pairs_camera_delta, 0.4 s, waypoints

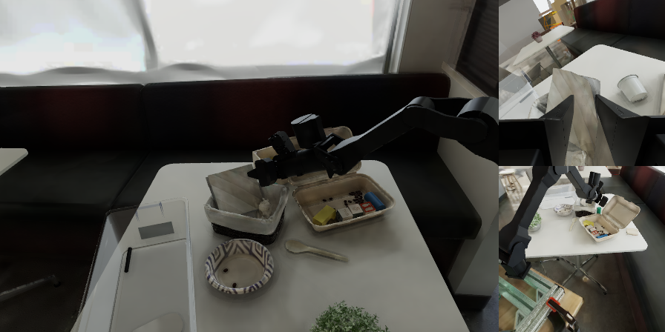R 13 19 817, -83 19 52, 50 -14 85, 26. Camera 596, -7 -83 -56

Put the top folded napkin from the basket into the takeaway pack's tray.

position x=-13 y=+5 z=-2 rotation rx=+6.7 ry=-1.4 rz=-4.0 grip=+1
